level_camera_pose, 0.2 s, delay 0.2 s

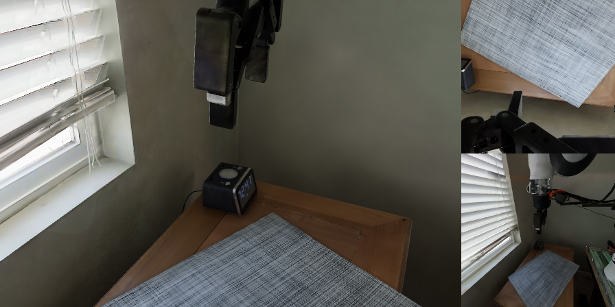R 10 147 374, -3 99 15, -35 13 -93, 87. Camera 513, 0 48 88, 100 0 0
R502537343497599515465513407087

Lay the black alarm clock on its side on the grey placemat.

R500546356507598517486518403087
